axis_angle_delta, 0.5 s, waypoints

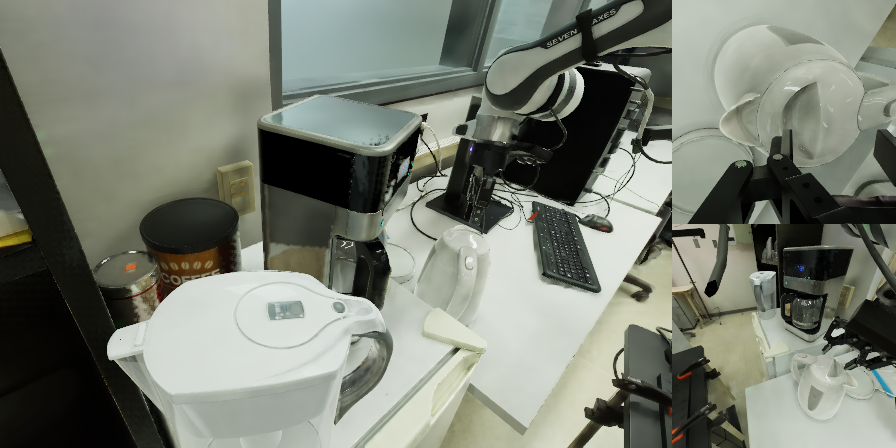R 555 -200 253, -13 32 -94, -36 87 34, 61. Camera 430 525 650, 46 -70 -55, -80 -59 7

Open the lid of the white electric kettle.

position: 0.3 -0.5 0.0; rotation: 0.19 0.49 0.85 0.8; gripper: 6.2
